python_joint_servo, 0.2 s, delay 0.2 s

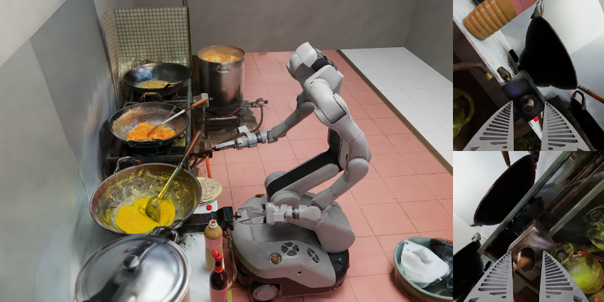R joints -80 -17 11 -61 68 13 53, 379 -402 54, 99 12 -12, 0 -68 -73, 57. L joints 92 8 12 -75 -72 -29 -46, 316 192 60, 98 -15 -9, 0 -54 84, 57. Camera 534 1568 1382, -9 -82 -56, -99 11 0
right.servo_j([-1.402, -0.300, 0.191, -1.070, 1.188, 0.220, 0.930])
right.gripper.move(0.057)
left.servo_j([1.600, 0.144, 0.205, -1.306, -1.251, -0.513, -0.797])
left.gripper.move(0.057)

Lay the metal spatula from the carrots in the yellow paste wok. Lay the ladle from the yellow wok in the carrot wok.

right.servo_j([-1.454, -0.302, 0.198, -1.129, 1.178, 0.240, 0.913])
right.gripper.move(0.058)
left.servo_j([1.624, 0.146, 0.206, -1.333, -1.248, -0.510, -0.794])
left.gripper.move(0.058)
